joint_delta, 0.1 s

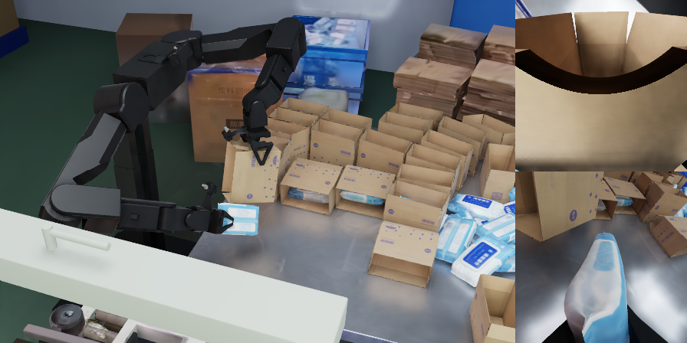R joints -16 72 46 -112 -33 23 1, 332 -230 160, 46 74 -49, 89 -35 30, 29. L joints 98 -18 -106 107 60 -45 -54, 340 -5 246, 12 -16 -98, -61 77 -20, 88. Camera 866 -1466 1253, -28 78 -56, 94 34 0

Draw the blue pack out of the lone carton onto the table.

R432416505594354557607489 L438444539575448543552494
